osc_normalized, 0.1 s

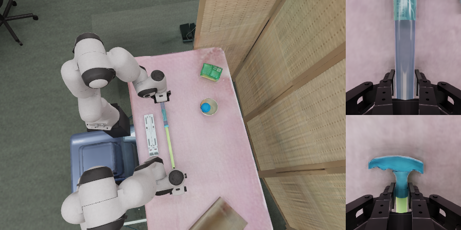R 385 -193 24, 0 0 -100, -100 -5 0, 18. L 359 323 26, 0 -1 -100, -100 -5 0, 26. Camera 377 -199 1359, 3 29 -96, 99 -13 -1

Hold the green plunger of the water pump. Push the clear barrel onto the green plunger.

[0.003, 0.000, 0.048, 0.000, 0.000, 0.000, 1.00, 0.002, 0.000, 0.048, 0.004, -0.001, 0.000, 1.00]
